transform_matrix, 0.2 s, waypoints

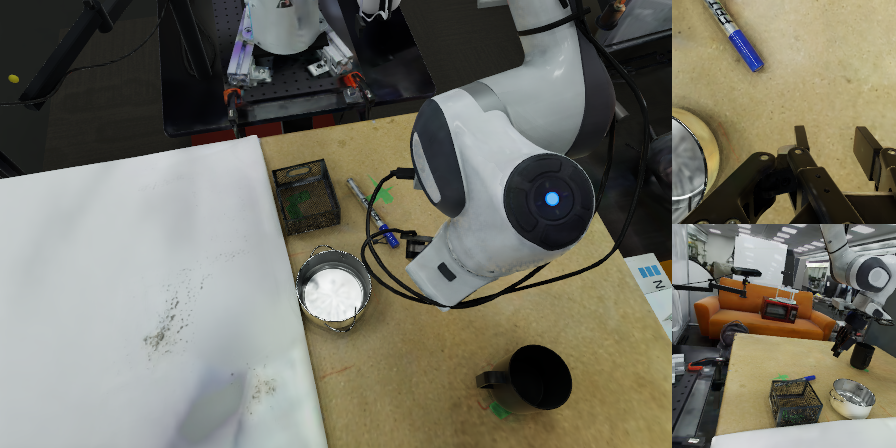R 604 146 100, -25 8 -96, 31 95 -1, 40. Camera 820 -67 701, -46 10 -88, 21 98 0
matrix: -0.917 0.306 -0.254 0.604 0.297 0.952 0.075 0.146 0.265 -0.006 -0.964 0.100; gripper: 0.040

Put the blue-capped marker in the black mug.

matrix: -0.941 0.001 -0.337 0.558 0.001 1.000 -0.001 0.125 0.337 -0.002 -0.941 0.090
